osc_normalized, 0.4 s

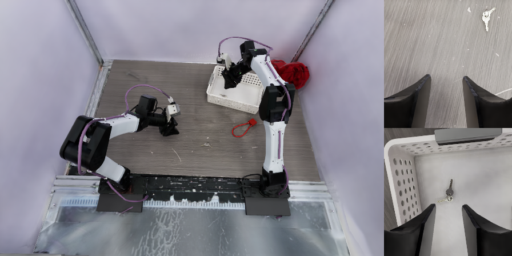R 507 -156 105, 20 58 -79, 93 -35 -3, 36. L 260 89 76, 17 -84 -51, -97 -24 7, 42. Camera -192 26 909, 48 -1 -88, 2 -100 2

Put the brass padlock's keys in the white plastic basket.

[-0.103, 0.060, 0.028, -0.053, -0.030, 0.038, 0.06, -0.153, -0.316, -0.044, 0.054, 0.010, -0.017, 0.19]
